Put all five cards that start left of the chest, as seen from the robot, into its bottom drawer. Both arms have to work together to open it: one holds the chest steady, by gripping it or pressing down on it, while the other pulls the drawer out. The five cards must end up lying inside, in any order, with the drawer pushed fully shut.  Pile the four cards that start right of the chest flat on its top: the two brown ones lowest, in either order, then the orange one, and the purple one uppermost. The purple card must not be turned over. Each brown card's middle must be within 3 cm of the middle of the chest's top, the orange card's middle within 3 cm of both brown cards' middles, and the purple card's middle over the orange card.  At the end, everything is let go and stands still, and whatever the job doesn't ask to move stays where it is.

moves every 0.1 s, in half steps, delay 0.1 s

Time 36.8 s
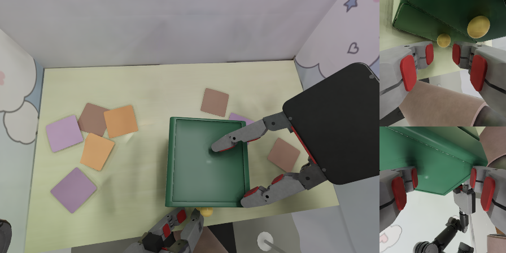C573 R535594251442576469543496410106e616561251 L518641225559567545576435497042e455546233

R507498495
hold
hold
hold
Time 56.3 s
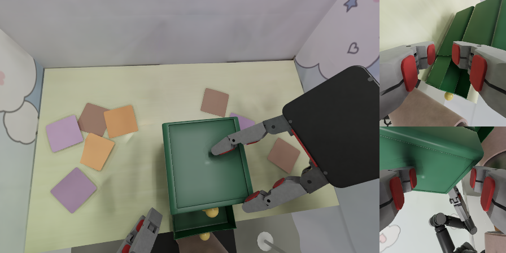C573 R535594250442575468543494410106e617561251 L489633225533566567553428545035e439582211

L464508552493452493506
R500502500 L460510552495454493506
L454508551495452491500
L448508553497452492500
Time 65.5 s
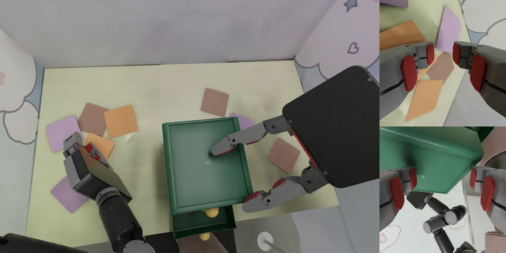C573 R535594250442575468543495410106e617561251 L433646276445563555456422545038e430572225

L500504500
L500504500500500500507
L500504500
L498504500e503488508
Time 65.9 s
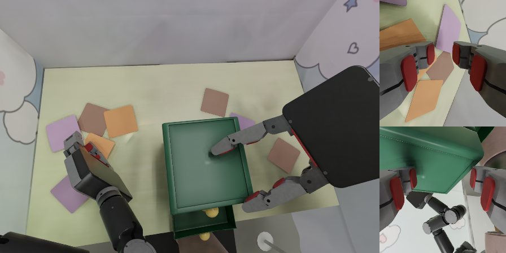C573 R535594250442575468543494410106e617561251 L433646277445563555456422545037e431571225

L500506500e503486510
L500502502502500500506
L498502500
L500504500
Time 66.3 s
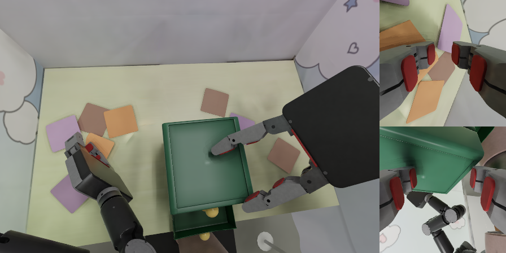C573 R535594250442575468543494410106e617561251 L433647276445563555456422544036e431570226

L500504500500500500506
R502502500 L500504500
L500506500
L500504500e503492506
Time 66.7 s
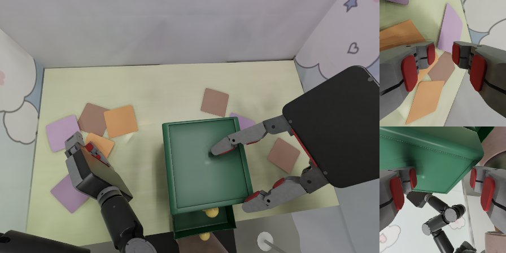C573 R535594250442575468543494410106e617561251 L433648277445562555456422544038e432570226

L500504500e503490506
L500504502
L500504500
L500504498
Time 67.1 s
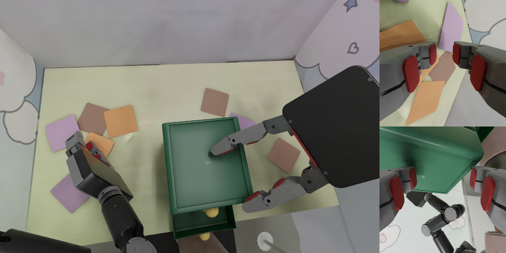C573 R535594250442575468543494410106e617561251 L433648277445562556456422544038e432569227

R500502500 L500500500
L500500500
hold
L500500500
L500496500
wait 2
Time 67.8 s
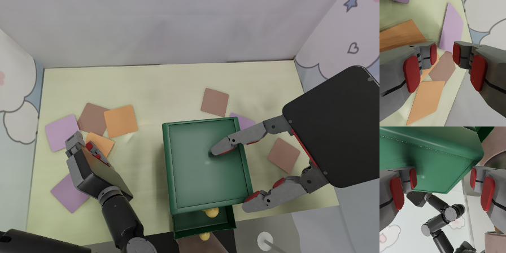C573 R535594250442575468543495410106e617561251 L433648277445562556456422544039e432569227

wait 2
L500504500
L500508500
L511504489500506500500
L520502478500512500500
L532502469498518500500
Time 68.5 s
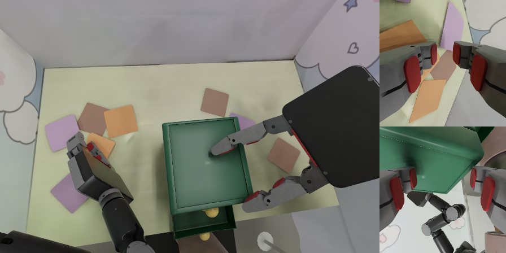C573 R535594250442575468543495410106e617561251 L435648276446562557458421545039e432570226

L538502462498522500500
L543502456498524498500
L545502455498526498500
L545504455498526500500
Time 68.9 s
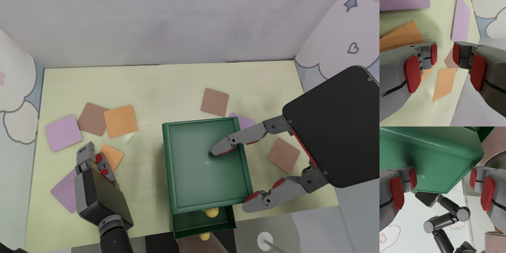C573 R535594250442575468543495410106e617561251 L443648268457563565465422552039e433573223

L545504453498526500500
L545502455498526498500
L545502455498526500500
L545502455500524500500
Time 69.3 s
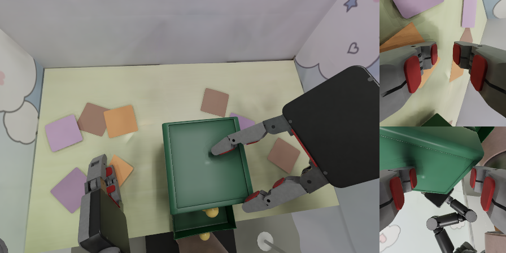C573 R535594250442575468543495410106e617561251 L453649258471563572477423559038e435577220

L547502453498524498500
L543502458498524498500e521506490
L536502464498522500500e521504490
R500500500 L527502471498516500500
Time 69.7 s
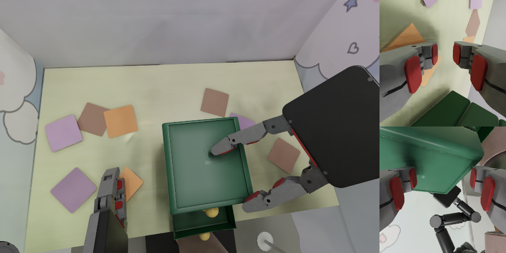C573 R535594250442575468543495410106e617561251 L462649249484564575487423563038e438579216

L520502478500510500500
L509500489
L502500496
hold
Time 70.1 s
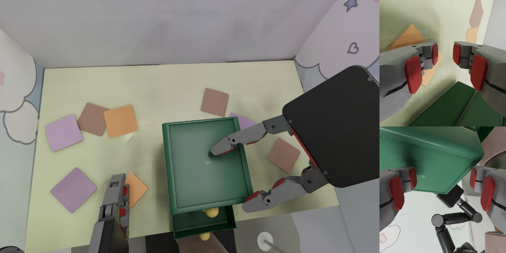C573 R535594250442575468543494410106e617561251 L465649245489564576492423564038e440580215

hold
L500502500
L500504500
L509502493498508500500
L518500484498518500500
L527500473496528500500
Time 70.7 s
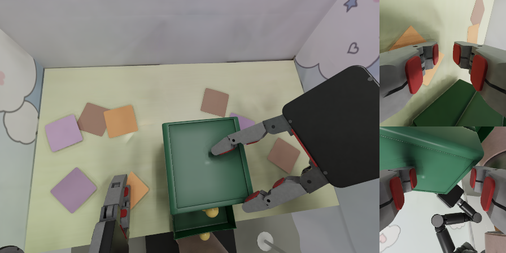C573 R535594250442575468543494410106e617561251 L467649244493565576494424564038e440580215

L534502465496536500500
L536500466496540500500
L536500462496540502500
L536500462496540502500
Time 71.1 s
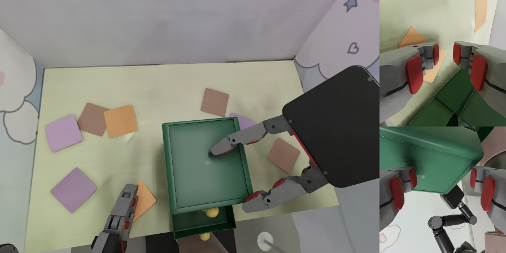C573 R535594250442575468543494410106e617561251 L475649237513567573512426566038e439577218

L539502460494542501500
L538500464496540502500
L538500464498540502500
L536500464498538504500
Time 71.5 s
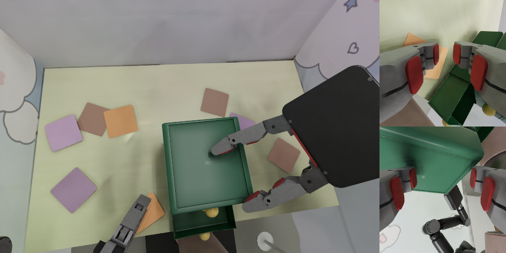C573 R535594250442575468543494410106e617561251 L483650228534570563533429561037e440571222

L534498467498536504500
L527498477498526502500
L518498486500518500500
L509500493500508500500
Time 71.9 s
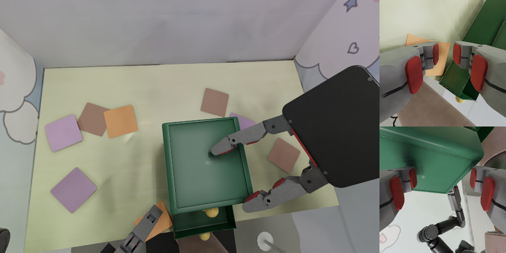C573 R535594250442575468543494410106e617561251 L490650222546572552548430553038e443564227

hold
R500502500
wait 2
L498500496
L497500490
